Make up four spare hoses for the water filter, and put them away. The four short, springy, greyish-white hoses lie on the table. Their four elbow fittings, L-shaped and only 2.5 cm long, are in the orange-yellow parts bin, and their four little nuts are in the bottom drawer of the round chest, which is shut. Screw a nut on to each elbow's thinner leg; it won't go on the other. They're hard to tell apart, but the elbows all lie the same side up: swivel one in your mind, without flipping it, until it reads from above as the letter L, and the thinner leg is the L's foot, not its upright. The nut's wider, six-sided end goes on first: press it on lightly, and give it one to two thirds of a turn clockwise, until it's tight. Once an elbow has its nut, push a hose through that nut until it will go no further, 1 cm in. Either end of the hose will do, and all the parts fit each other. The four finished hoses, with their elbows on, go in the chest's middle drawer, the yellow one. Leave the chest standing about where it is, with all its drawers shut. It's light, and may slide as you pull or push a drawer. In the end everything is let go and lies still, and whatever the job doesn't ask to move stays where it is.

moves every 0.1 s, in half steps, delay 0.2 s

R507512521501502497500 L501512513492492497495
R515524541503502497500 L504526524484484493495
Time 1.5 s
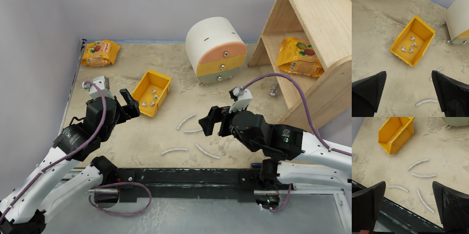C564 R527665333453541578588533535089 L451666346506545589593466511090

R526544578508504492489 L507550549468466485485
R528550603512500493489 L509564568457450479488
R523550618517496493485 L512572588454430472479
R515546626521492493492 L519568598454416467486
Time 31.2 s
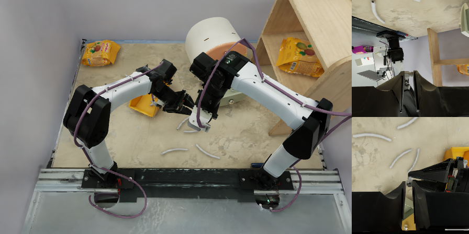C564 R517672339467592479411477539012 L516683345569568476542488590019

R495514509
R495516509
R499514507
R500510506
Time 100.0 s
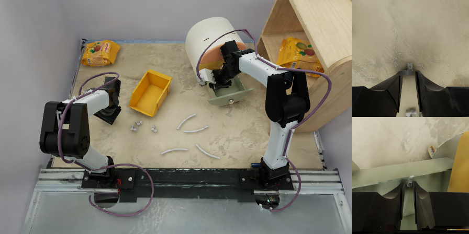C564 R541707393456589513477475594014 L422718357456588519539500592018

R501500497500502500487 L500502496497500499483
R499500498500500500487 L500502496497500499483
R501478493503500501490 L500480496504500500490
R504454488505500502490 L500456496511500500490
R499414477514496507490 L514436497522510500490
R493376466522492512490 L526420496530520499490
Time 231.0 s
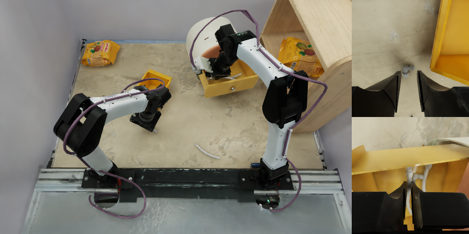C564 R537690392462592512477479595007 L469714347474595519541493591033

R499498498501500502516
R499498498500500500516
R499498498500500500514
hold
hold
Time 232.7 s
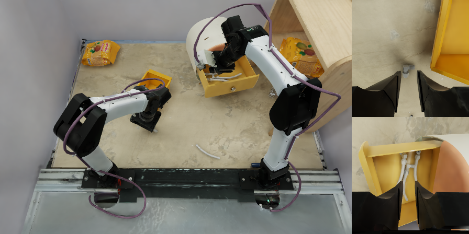C564 R538671392457587525479463591022 L469714347475595518541494591033

R464472372467554509500
R459500348456566509500
R466542343454574508500
R475572346453580506500
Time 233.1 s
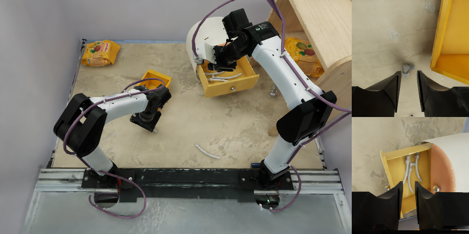C564 R531660377456585528496467594022 L469714347475595518541494591033

R477602367458580504500
R471612387468580507500
R466622406476576510500
R462626418483572511500
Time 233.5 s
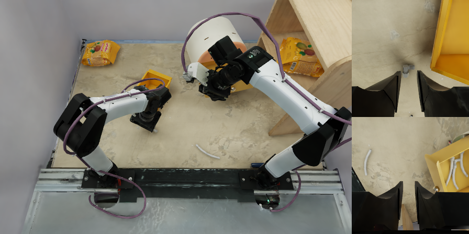C564 R528671349463591521525488596022 L469714347475595518541494591033

R459628428488568514505
R455630434493566514505
R456630440495562515500
R456630445495560515500
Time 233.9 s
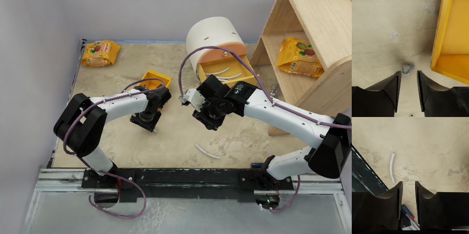C564 R526692332469593520550498587026 L469714347475595518541494591033

R461612468498550510500
R465598489499540503500
R472568510500528500500
R484546513502518499500
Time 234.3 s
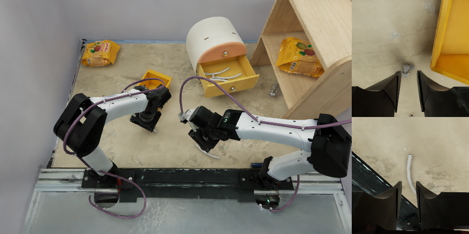C564 R522708322471593522566503575027 L469714347475595518541494591033

R494528511504512498500
R498522510504508498500
R503522507502506495500
R506524504502506495500
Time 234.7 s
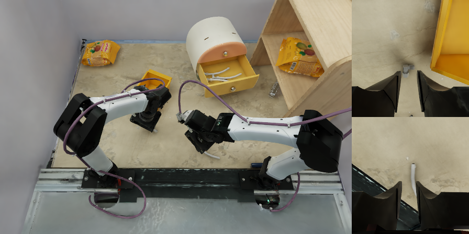C564 R519711323471593524570504571027 L469714347475595518541494591033

R508522503501504493500
R507518501501502493500
R503508501
hold
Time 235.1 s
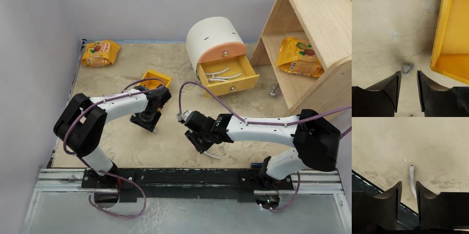C564 R520714324474593525572502569027 L469714347475595518541494591033

hold
hold
hold
R499506503502500499500 L498508501499500503500
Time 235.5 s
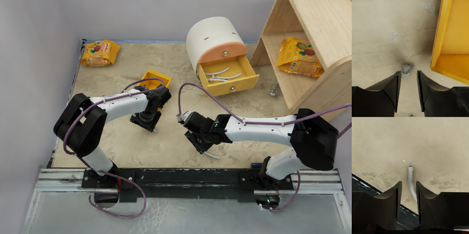C564 R520715324475593526572501569027 L469714347475595518541494591033

R499516507502500495500 L494516502498500505500
R499524507501500493500 L494522502499500507500
R500530506499500492500 L497526503499500507500
R500520504 L498518505
R497510503 L499514509
R497506503 L499510509503500503500
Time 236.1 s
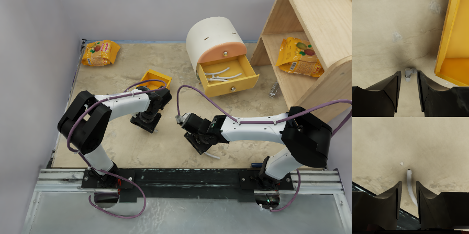C564 R521719324479594525572498569027 L468718346472595514541499591033

R499508503499500498500 L499510509
R503508501 L499510507
R504508500 L499506509
R503502501 L500502511
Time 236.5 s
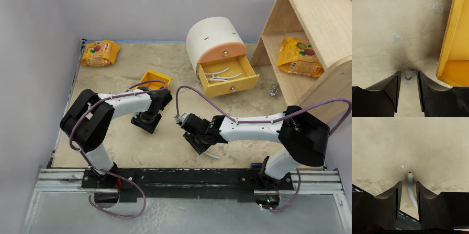C564 R520719325478594525572498569027 L468719346471595513541500591033

R503502501 L500502511
R503502501 L499502509
R503502501 L499502509
R503502501 L498502505
R503502501 L497502503
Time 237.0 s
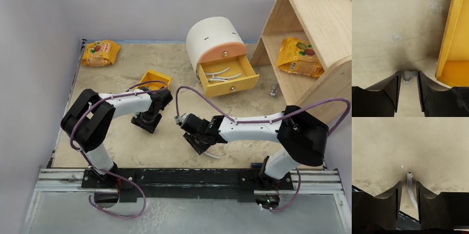C564 R520719325478594525572498569027 L468719347471595515541498591033

R503502501
R503502501
R503502501 L498502496
R503502501 L498502496
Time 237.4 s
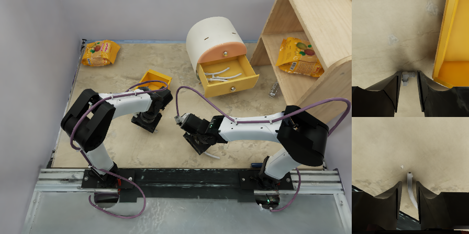C564 R520719325478594525572498569027 L468719348471594516541497591033

R503502501 L498502496
R503502501 L498502496
R503502501
R503502501
R503502501
R503502501499500498474 L498500496498500501467
R503502501499500498474 L498500496498500501467
R503502501499500498484 L498500496498500501479
R504502500501500497494 L498500496498500501483
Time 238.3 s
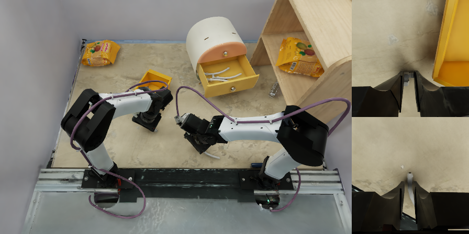C564 R520719325478594525572498569012 L468719348471594516541497591020

R504502500501500497494 L498500496498500501483
R503502501499500498494 L498500496498500501483
R503478501502500504494
R503454501506500508494
R500428504509492507494 L498478496503500497490
R496404510515484505494 L498456496508500492490
R489394522523468488494 L508430499505498481490
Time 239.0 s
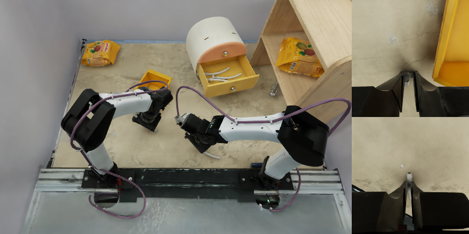C564 R521718324478594526572498569007 L468719348471594516541497591019

R484394528532454472494 L522410502504496468490
R488398529537440452494 L539414501491494458490
R500406530539432436494 L554420504480492452490
R510410535540430423494 L562430503472492449490
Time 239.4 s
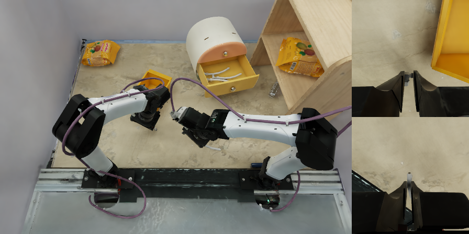C564 R516702328478591534559484579007 L469710347478596517539492592019

R518408538540428419494 L566434497467494447490
R519402542538428415494 L568440491464496445490
R519398542538426413494 L569440489464496445490
R518394543537428411494 L572436490466496443490
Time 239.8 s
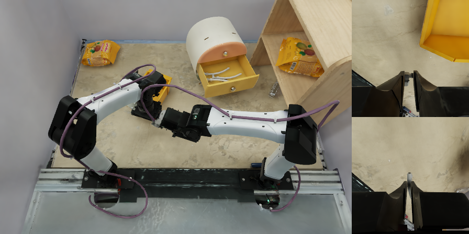C564 R513691333495589546520456587007 L477701348499600504532496595019

R516392543536428409494 L572432492467496440490
R513390542533428406494 L573428494469496439490
R511388543532430405494 L574426495470496439490
R509388544531432403494 L575422497470496437490
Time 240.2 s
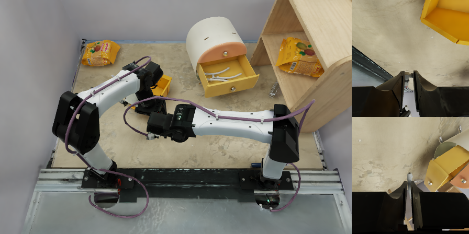C564 R512680338508581559478444580007 L484696348518598491528504596019

R507386543530434401494 L575420499471494436490
R503398538526440407494 L574418502471492434490
R497410534525444414494 L574414502473492433490
R491448521519458436494 L571414505475492435490
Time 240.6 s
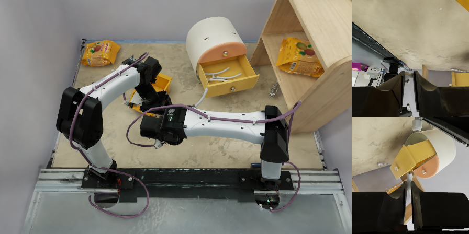C564 R511666345518565574429456556007 L493688347542588476526513596019

R488480512515470453494 L567414509477490438490
R491494504509482470494 L551428514486492450490
R496500502507488480494 L537440517493492462490
R500494500505492487494 L525452518499494470490
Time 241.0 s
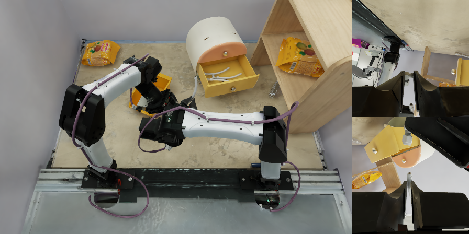C564 R509662348520555581413473541007 L501682345559574467526521594019

R504490498505494491494 L518458518501496476490
R504488498506496493494 L516462517502496480490
R504488498504496494494 L513464516503498481490
R504488498505498496494 L513468516504498483490
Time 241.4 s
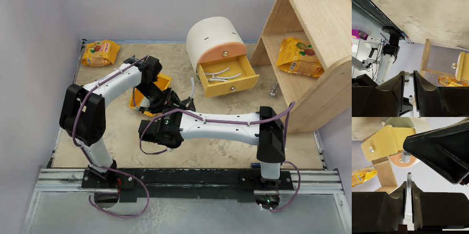C564 R509663348520554581411475539007 L502680345563570467526521594019

R506490500 L509474511503498486490
R506492500 L507484506501500491490
R506494500 L503492501
R506494500
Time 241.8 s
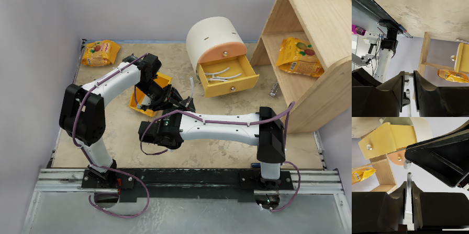C564 R508662348520552583410476537007 L504676347568566469526518595019

R504494498
R504496498 L497504497
R504496498 L497504497
R502496499 L497504497
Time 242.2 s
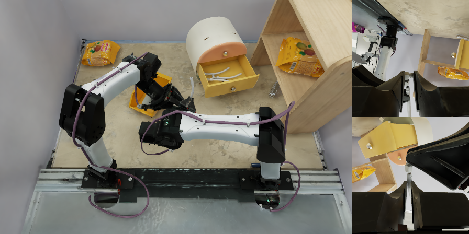C564 R509662348521552583410477537007 L504676348569565469526518595019

L498504496
L498504496
L497504497
L499504498
L499504498
L499504498
L499504498
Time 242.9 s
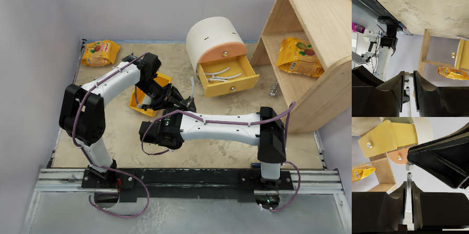C564 R509662348521552583410477537007 L504676348569565468526518595019

L499504498
R498504496
R495506493
R495506493
R496508495
R497508499
R498510501
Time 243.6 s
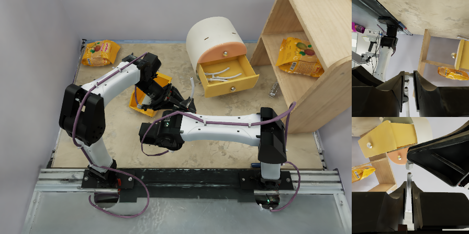C564 R509662347520552583410476536007 L504676347569565468526518595019

R496512500
R496516500
R496520500
R493524499
R493522499
R491520499
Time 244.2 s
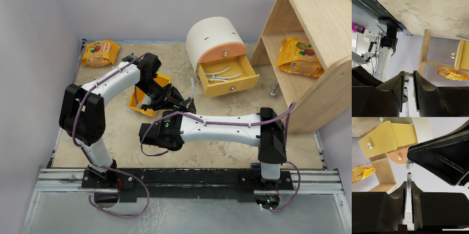C564 R509662347520552583410476537007 L504676348569565468526518595019

R492520501
R492520501
R492520501
R492520501
R492518501
R494518500
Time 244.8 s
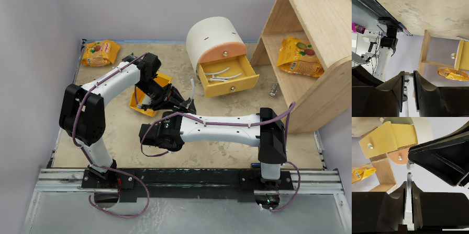C564 R509662346520552583410476537007 L504676348569565468526518595019

R496514502
R498508501
hold
hold
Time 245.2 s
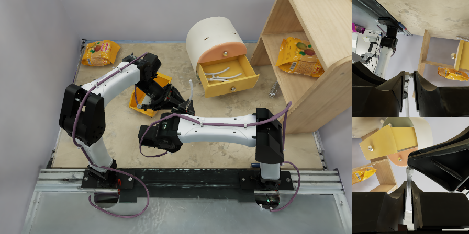C564 R508665347520552583410476537007 L504676348569565468526518595019

hold
R497512499
R493524499
R493524499
R495518498
R495512498 L503492501
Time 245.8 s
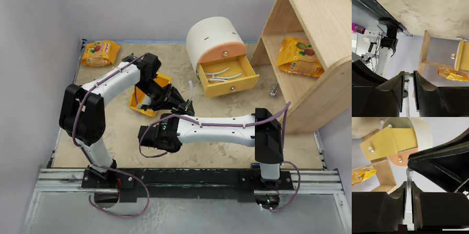C564 R508666347521552583410477537007 L504677347568566468526519595019

R497508497 L503488501
R497508497 L503488501
R497508497 L502490499
R497508497 L503490501
R497508497 L504490498
R497508499 L504490500
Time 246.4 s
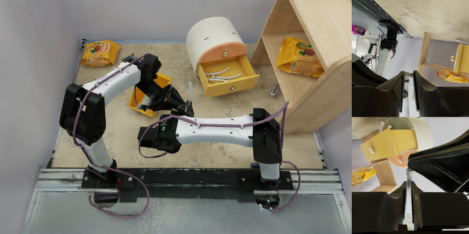C564 R507666347521551583410476537007 L504677347567567468526519595019

R497508499 L503490501
R499506498 L503490501
R499506498 L503490501
R499506498 L503490501
R499506498 L503490501
R499506498 L503490501
R499504498 L503490501
L503492501
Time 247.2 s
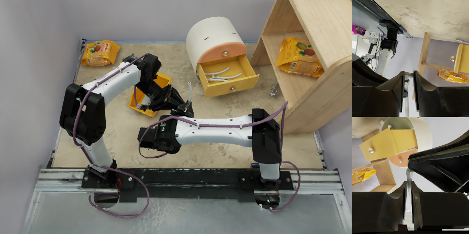C564 R507667346521551584410477537007 L504677347567567468526519595019

L503494501
L503494501
L501494502
L501494502
L503494501
L503494501
L501494502
L501494502
L501494502
L501494502
R501496502 L503494501502500499516
R503492501 L501494502502500499516
R503488501 L501494502502500499514
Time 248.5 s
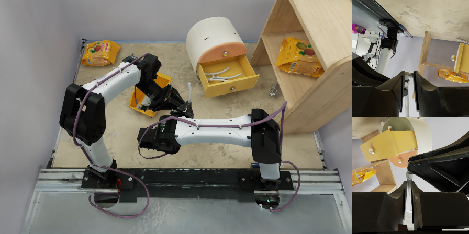C564 R507667346521551583410477537007 L504677347568566468526519595019

R504476505 L496510500
R505472507 L495514498
R507468506 L495514498
R512450508 L483526496
